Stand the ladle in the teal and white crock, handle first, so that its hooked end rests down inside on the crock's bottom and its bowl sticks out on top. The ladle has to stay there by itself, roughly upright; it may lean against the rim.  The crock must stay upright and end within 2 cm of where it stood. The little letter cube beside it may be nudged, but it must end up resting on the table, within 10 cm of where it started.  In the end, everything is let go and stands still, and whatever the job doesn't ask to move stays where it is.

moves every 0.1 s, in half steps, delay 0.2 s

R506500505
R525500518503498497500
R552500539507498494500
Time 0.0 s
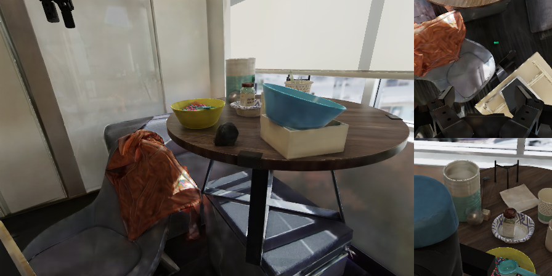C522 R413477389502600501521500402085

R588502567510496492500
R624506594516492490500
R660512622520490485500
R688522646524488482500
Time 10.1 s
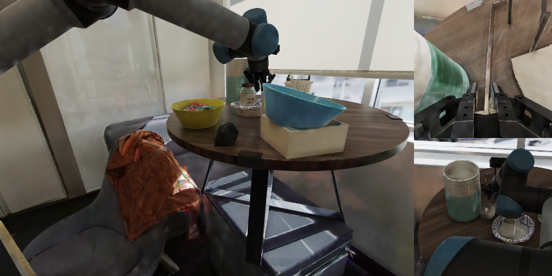C522 R554534470522584550573520435020

R507506499
R507506499
R507506499503498503500
R507504499
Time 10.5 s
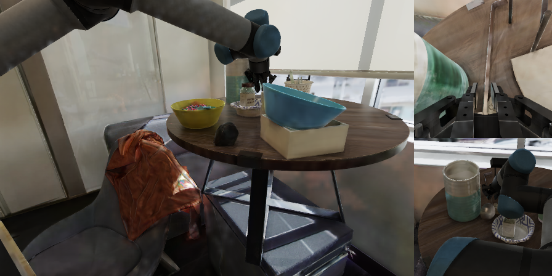C522 R555535470520584551574521436020

R505502498
R505500498
R503500497
R503500497
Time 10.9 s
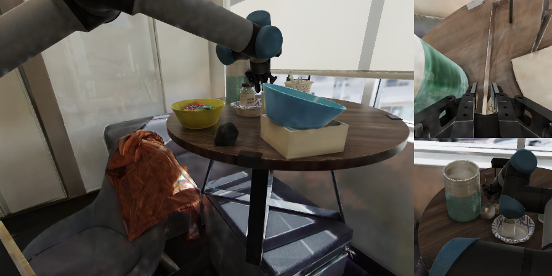C522 R555536470519583552574523437020

R503500497
hold
hold
hold
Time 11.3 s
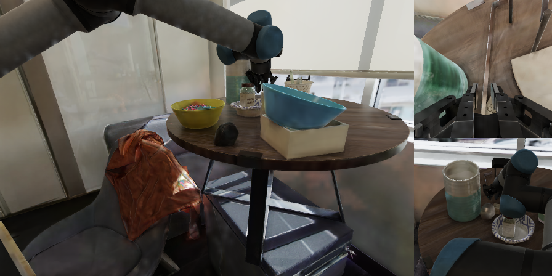C522 R556536470519583552574523437020

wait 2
R500504504499502502500
R503508508498504504500
R504512511497506505500
R503512512497508507500
R503512512497508507500
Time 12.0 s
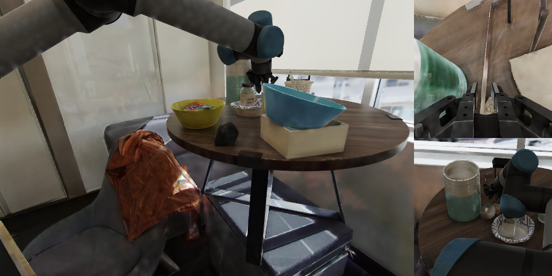C522 R556536470518584552573523436020

R501512512499506506500
R501510512499504506500
R501510512
R499510511
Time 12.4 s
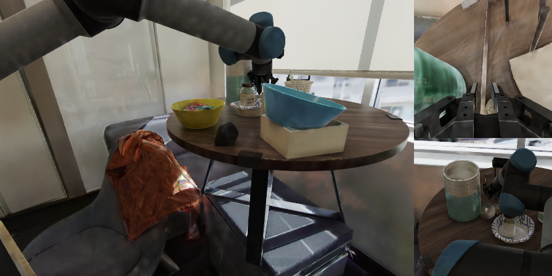C522 R557538471518585550571525434020

R499510511
R498508510499502502500
R498508510
R498508510
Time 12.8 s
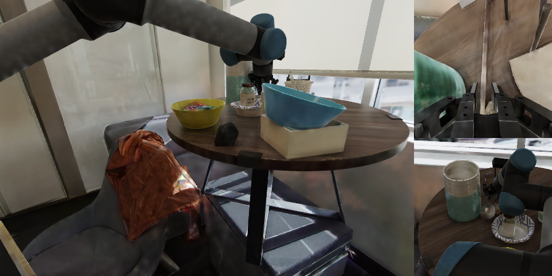C522 R557539471517585550570525433020

R498508510
R498508508
R498508508
R498508508
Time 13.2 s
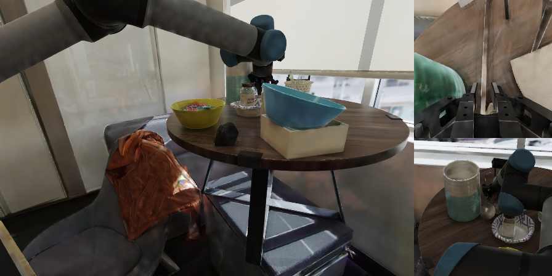C522 R557540472517585550569526433020

R498506508
R498506508
R498506508
R498506508
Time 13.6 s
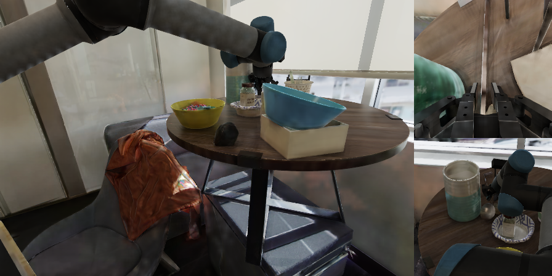C522 R558541473517585550569526433020

R498506508
R497504507
R497502505499502502480
R496502505499502502480
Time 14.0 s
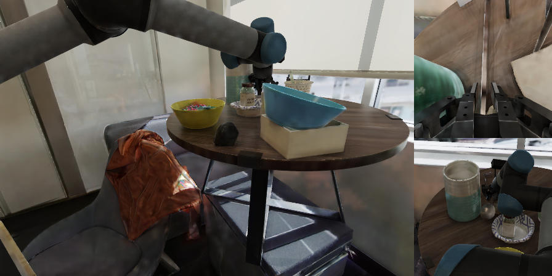C522 R558541473517585550569526433020

R496502505499502502480
R497500503
R498500504500500500489
hold
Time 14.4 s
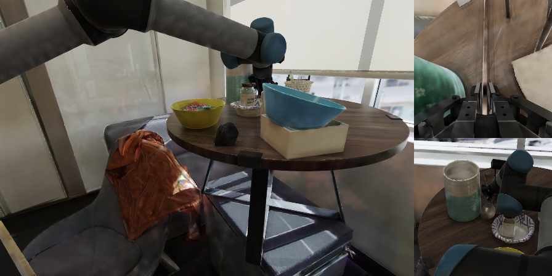C522 R558541474517585549569526432003

hold
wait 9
R503464497511496509497
R504428495523492522497
R505392494531494532497
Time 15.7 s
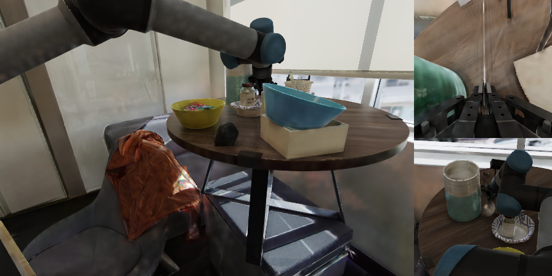C522 R557541474517585550569526432003

R504366491538496542497
R501352487538504546497
R498348486537510548497
R491350485534520551497
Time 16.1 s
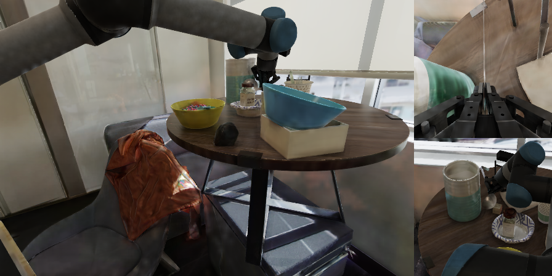C522 R558531474505580559567541438003

R487354485529526551497
R484356488525532551497
R481360489523536550497
R479366493519538549497
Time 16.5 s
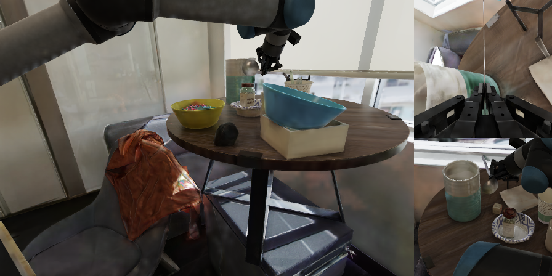C522 R557515472494571570552563441003

R477372494515540549497
R475378497513542548497
R472384498511544549497
R471388502509544548497
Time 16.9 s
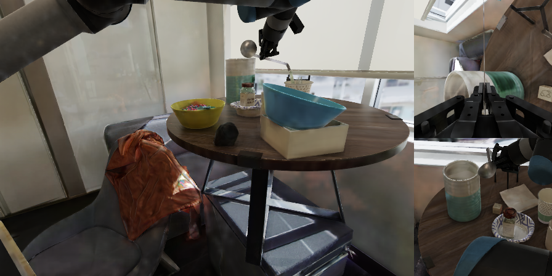C522 R555500472491563577528576441003

R471392506509544548497
R469394510509546548497
R469398514508546545497
R467400518508546545497
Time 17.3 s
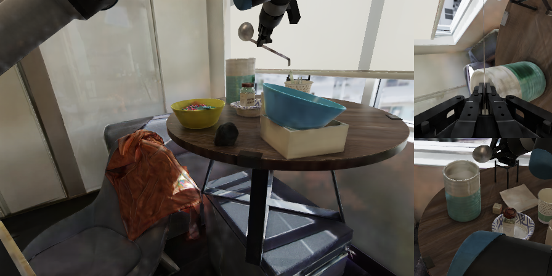C522 R551486472494558581497581442003

R466400522508546545497
R465402528508546545497
R466402531510546546497
R466406535510544546497
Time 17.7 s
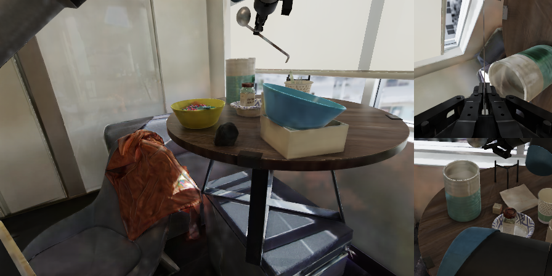C522 R548477474498555583474580446003

R465408537510544546497
R467410538510544546497
R466412540508546545497
R466416540508546545497
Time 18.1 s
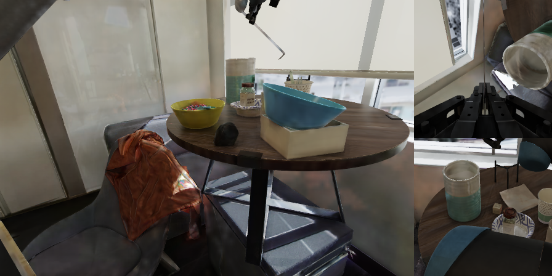C522 R545467478503552585449574456003

R468418540508546545497
R468422540510546546497
R469426539510546546497
R472430538510546546497
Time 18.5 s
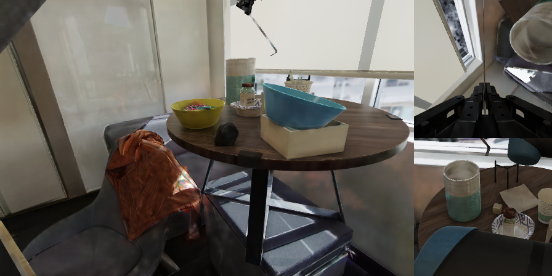C522 R542458483510551585429564470003

R473432536510546546497
R473436534510546546497
R475440530510544546497
R477446527510544546497
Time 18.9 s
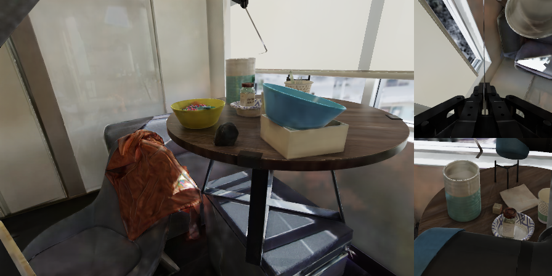C522 R539452487516551585413548488003

R478452523510544546497
R479458517508544545497
R481464513507544547497
R485470509506534536497
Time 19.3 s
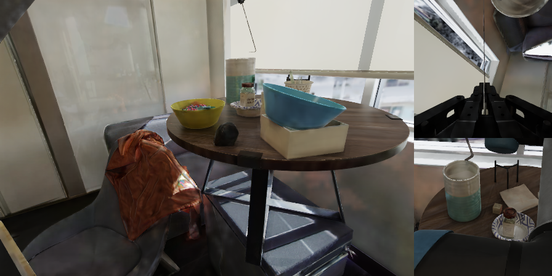C522 R536447491521552583405530506003

R487476505504524524497
R490480502503514512497
R493482501502506505497
R494484499
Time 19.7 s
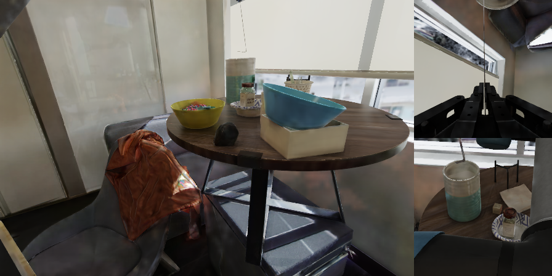C522 R535445492525554581403514521003

R494486499
R495486497
R496488498
R498494499
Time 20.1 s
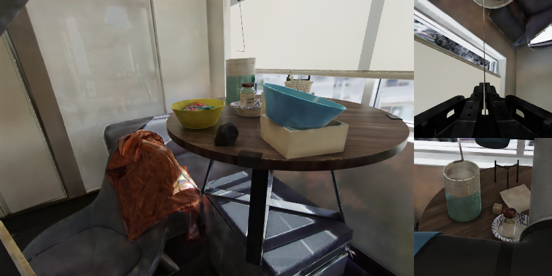C522 R534444492526553581403512523003

hold
hold
hold
hold
